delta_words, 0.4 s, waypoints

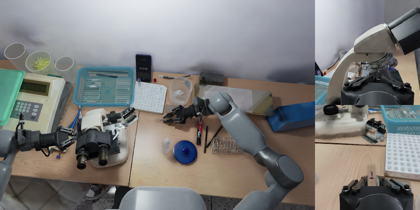R 46 1064 453, -77 64 0, -1 0 100, 24. L -255 845 296, 94 25 23, 24 0 -97, 0. Camera 1069, 1 89 45, 100 -1 0

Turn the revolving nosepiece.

R left 1 up 22 near 2 tipaway 0 close 9 L right 1 up 3 near 11 tipaway 0
